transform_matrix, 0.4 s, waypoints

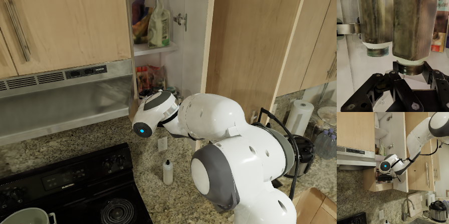R 749 -104 783, 84 -53 -5, 53 85 0, 44. Camera -134 267 1282, 75 -36 -55, -44 -90 0
matrix: -0.043 0.534 0.844 0.749 0.033 0.845 -0.533 -0.104 -0.999 0.005 -0.054 0.783; gripper: 0.044

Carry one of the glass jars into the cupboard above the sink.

matrix: -0.038 0.518 0.854 0.606 0.020 0.855 -0.518 -0.079 -0.999 -0.003 -0.043 0.817; gripper: 0.003
